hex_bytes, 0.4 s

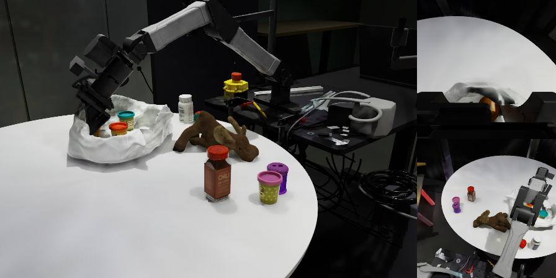R -315 357 970, -67 72 -19, -29 -2 96, 67. Camera 414, 0 37 93, 100 0 0

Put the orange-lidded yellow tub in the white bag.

67650B4A695282E6C6000
